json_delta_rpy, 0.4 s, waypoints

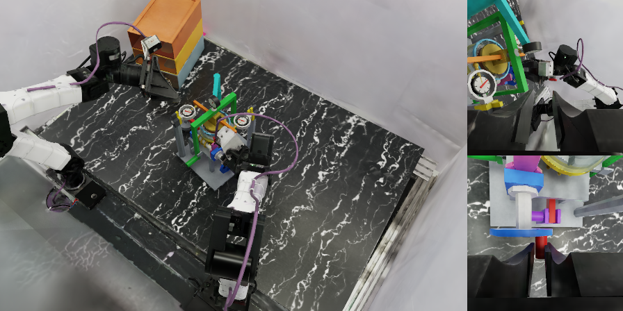R 314 -91 106, 28 69 -67, 96 -15 26, 15. L 294 111 298, 54 -84 -11, -27 -29 92, 26. Camera -167 -423 1105, 42 31 -85, 60 -80 1

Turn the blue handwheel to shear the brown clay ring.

{"right": {"position": {"x": -18.4, "y": 1.2, "z": -18.0}, "rotation": {"roll": -1.3, "pitch": 0.1, "yaw": -0.6}, "grip": 0.09}, "left": {"position": {"x": -0.1, "y": 0.0, "z": -0.2}, "rotation": {"roll": -0.1, "pitch": 0.2, "yaw": 0.0}}}
